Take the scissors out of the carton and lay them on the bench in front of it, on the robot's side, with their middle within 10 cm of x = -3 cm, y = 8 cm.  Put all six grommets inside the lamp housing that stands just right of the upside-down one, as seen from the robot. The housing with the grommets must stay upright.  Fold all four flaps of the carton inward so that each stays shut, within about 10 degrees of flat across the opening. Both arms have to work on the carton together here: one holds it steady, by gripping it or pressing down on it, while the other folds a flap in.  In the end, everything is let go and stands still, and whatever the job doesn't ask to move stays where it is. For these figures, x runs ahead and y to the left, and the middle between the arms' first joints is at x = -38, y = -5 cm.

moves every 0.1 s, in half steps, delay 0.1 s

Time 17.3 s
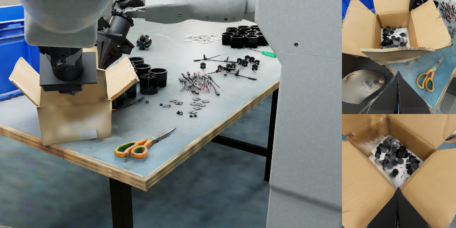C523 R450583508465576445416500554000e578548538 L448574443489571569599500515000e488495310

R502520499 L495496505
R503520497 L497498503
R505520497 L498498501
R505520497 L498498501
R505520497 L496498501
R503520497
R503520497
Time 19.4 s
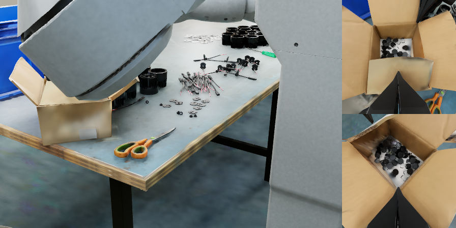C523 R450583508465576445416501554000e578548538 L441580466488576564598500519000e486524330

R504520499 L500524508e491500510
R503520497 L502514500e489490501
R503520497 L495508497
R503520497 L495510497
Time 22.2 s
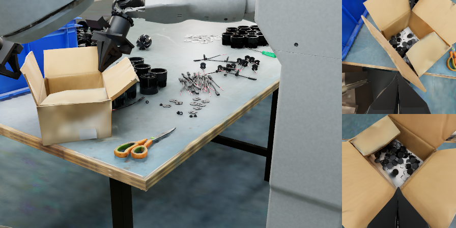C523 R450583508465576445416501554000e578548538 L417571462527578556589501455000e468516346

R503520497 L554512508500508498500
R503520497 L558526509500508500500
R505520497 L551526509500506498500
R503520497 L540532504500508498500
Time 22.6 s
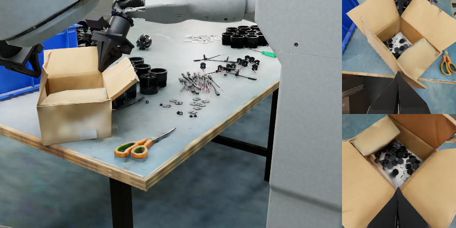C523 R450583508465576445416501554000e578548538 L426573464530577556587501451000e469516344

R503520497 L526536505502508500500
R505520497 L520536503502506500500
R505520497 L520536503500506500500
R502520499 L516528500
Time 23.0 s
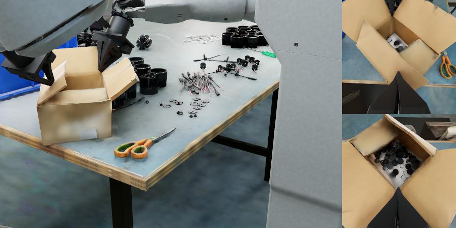C523 R450583508465576445416501554000e578548538 L432579465534576555585501447000e470519345

R503520497 L508522500
R503520497 L502520499
R505520497 L500520498
R505520497 L503522497
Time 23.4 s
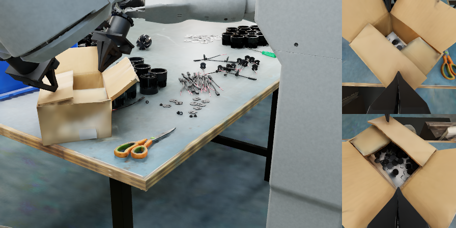C523 R450583508465576445416501554000e578548538 L432581466534576555585501447000e471520345

R503520497 L505522497e509516504
R503520497 L503522497e509516504
R505520497 L509520496
R505520497 L503512497
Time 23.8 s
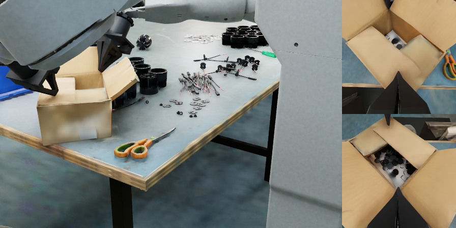C523 R450583508465576445416501554000e578548538 L432583466534576555585501447000e472522346

R503520497 L502512499
R503520497 L502512499
R505520497 L502512499
R505520497 L503512497
R503520497 L502512499
R503520497 L502512499
R522508518504498499500 L503512497
R539496541505496497500 L503512497
R546490547505494495500 L502512499
R531490564505494495500 L503512497
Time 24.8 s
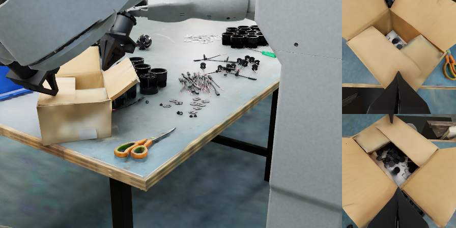C523 R456583511469578446415502552000e580546541 L432583466534576555585501447000e472522346

R508486572506492500500 L503512497
R499484560506494501500 L503512497
R472486553506496500500 L502510499
R454492544505492497500 L503510497
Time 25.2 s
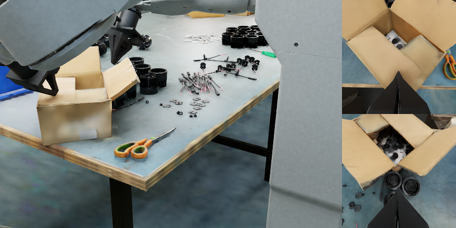C523 R457581524472580448413501549000e579542546 L432583466534576555584501446000e472522346

R449494537504494499500 L503510497
R439482503504494501500 L502510499
R435482479502492500500 L502510499
R430484468502492500500 L502510499
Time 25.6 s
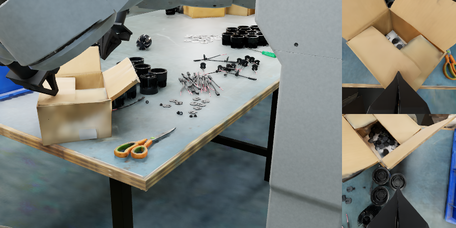C523 R448580529475582449411501546000e570538546 L432583466534576555584501446000e472522346

R458474448500494502500 L503510497
R490468435 L502510499
R505476448 L502510499
R515488448496500501500 L503510497
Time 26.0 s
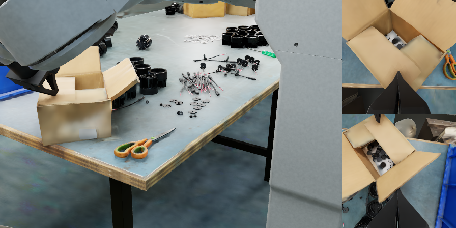C523 R440573518475582449409499542000e562536543 L432583466534576555584501446000e472522346

R518488438 L503510497
R519492441496498499500 L502510499
R520506439494496500500 L502510499
R517516432493498502500 L503510497
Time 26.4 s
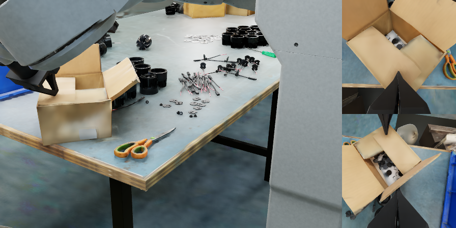C523 R442571510474581448410499543000e564539541 L432583466534576555584501446000e472522346

R517516442 L502510499
R514532446494498500500 L502510499
R510548451491500502500 L502510499
R510544459493500502500 L502510499
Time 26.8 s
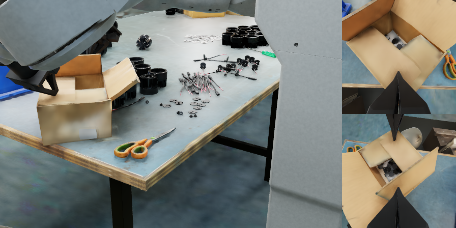C523 R445576499473579445410499543000e567544537 L432583466534576555584501446000e472522346

R511538474 L503510497
R506530485496498501500 L503510497
R500522492 L502510499
R499516496 L502510499
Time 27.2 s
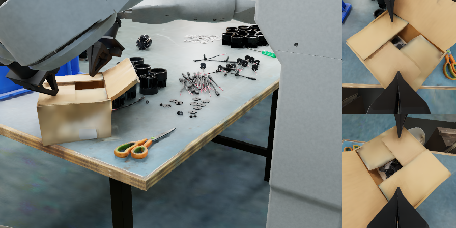C523 R446583495474578443409501542000e569547534 L432583466534576555584501446000e472522346

R499512496 L502510499
R499510496 L502510499
R517478523498508501500 L503510497
R537442551497516503500 L503510497
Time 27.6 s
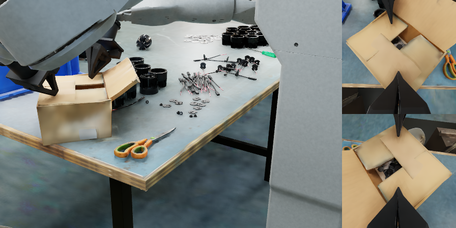C523 R446583496473577442410501543000e570547534 L432583466534576555584501446000e472522346

R549454568497516503500 L502510499
R549486576498514501500 L503510497
R549504566498514500500 L502510499
R533510531498508500500 L502510499
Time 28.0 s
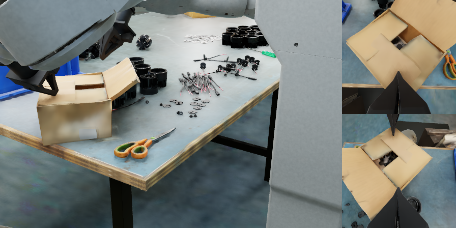C523 R453575509464575444415499553000e580547539 L432583466534576555584501446000e472522346

R537510524498506500500 L503510497
R542506536496510501500 L503510497
R549504541496510501500 L502510499
R564522533498514500500 L502510499
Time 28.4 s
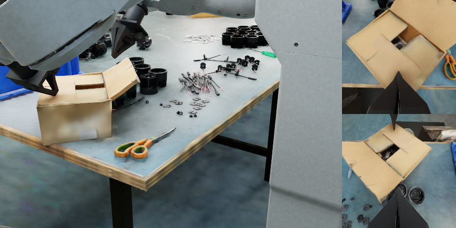C523 R462575516460574445418499558000e591549541 L432583466534576555584501446000e472522346

R573530506498514500500 L503510497
R577532481496510499500 L503510497
R565542463496510499500 L503510497
R553542454496512501500 L502510499
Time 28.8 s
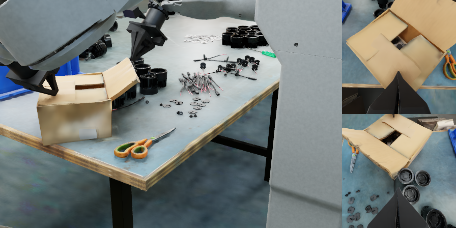C523 R473580518455574449424499565000e605551541 L432583466534576555584501446000e472522346

R544534449494510500500 L502510499
R525532442496510501500 L502510499
R507532434496512501500 L503510497
R499530423495510503500 L503510497
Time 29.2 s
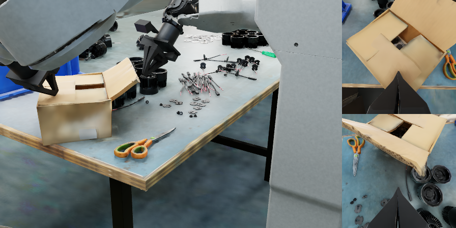C523 R479587510450572452430500572000e614556533 L432583466534576555584501446000e472522346

R479498439498506501500 L502510499
R459468457 L503510497
R443436479500502500500 L503510497
R435416496 L503510497
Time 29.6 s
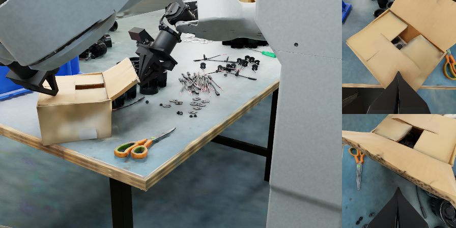C523 R474586497450572452433503574000e609559527 L432583466534576555584501446000e472522346

R432426493501504502500 L502510499
R427442487 L503510497
R423462478502502500500 L505510497
R422480480 L505510497
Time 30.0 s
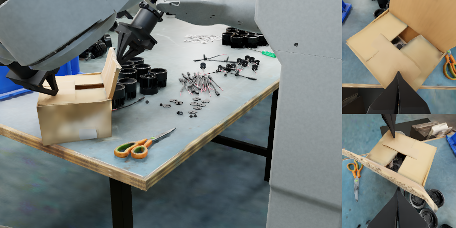C523 R460574497448573455436501576000e595558526 L432583466534576555584501446000e472522346

R444490486e442500475 L503510497
R452510488500502500500e455504468 L503510497
R456524485 L503510497
R462532488500502498500 L503510497
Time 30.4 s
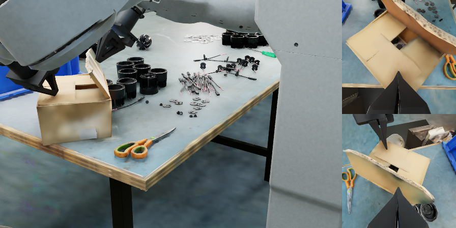C523 R451574495448573456436501577000e585558523 L432583466534576555584501446000e472522346

R474518489 L505510497
R483514496 L503510497
R486518497 L503510497
R490522498502502500500 L505510497
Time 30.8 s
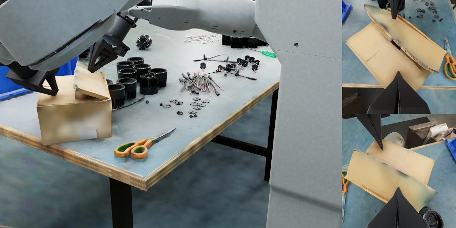C523 R446579493448574457437501577000e581558520 L432583466534576555584501446000e472522346

R492518498e493506478 L503510497
R493514494e493506478 L503510497
R494510490 L503510497
R500514494 L503510497
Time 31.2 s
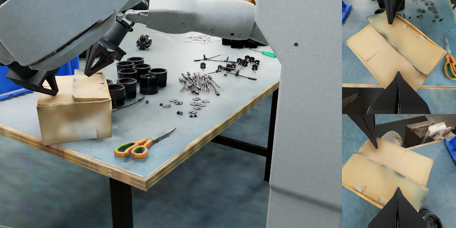C523 R444582494447574459438499578000e580559517 L432583466534576555584501446000e472522346

R501516496 L503510497
R503518497 L505510497
R503512497 L503510497
R502510499 L503510497
